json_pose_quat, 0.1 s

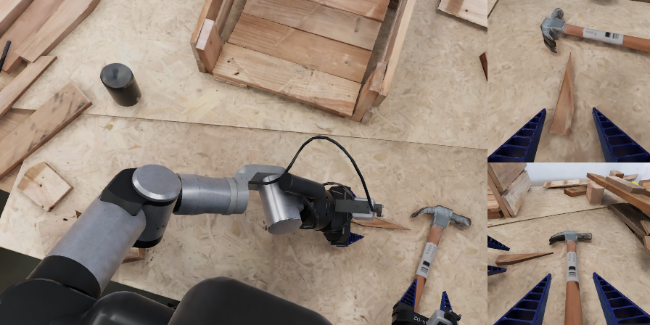R 281 -359 92, 92 -3 -40, -3 -100 0, 61. L 377 -196 25, 20 -74 -64, -96 -26 0, 66. Camera 149 4 1120, 23 9 -97, 36 -93 0
{"right": {"position": [0.281, -0.359, 0.092], "rotation": [0.009, 0.836, -0.015, 0.548], "gripper": 0.061}, "left": {"position": [0.377, -0.196, 0.025], "rotation": [0.257, 0.720, -0.550, 0.336], "gripper": 0.066}}

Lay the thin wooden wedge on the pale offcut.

{"right": {"position": [0.280, -0.359, 0.092], "gripper": 0.062}, "left": {"position": [0.378, -0.197, 0.020], "rotation": [0.256, 0.720, -0.550, 0.336]}}
